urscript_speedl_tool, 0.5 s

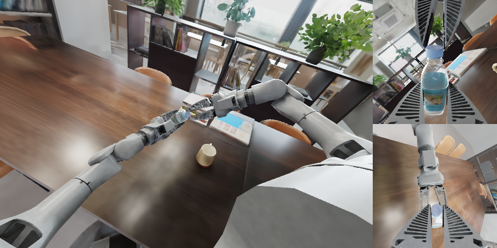R 107 376 553, -76 63 16, -46 -70 54, 27. L 69 453 616, 57 4 82, 60 66 -46, 57. Base. Head -27 41. Camera 649, 15 61 78, 97 -23 0

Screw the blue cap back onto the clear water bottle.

speedl(in_tool([-0.005, -0.004, 0.007, -0.46, 0.00, 0.56]), a=5) # right
rq_move(255) # right
speedl(in_tool([-0.001, 0.002, 0.001, 0.00, 0.00, 0.00]), a=5) # left
rq_move(219) # left
set_base([0.000, 0.000, 0.000])
set_head([0.00, 0.00])
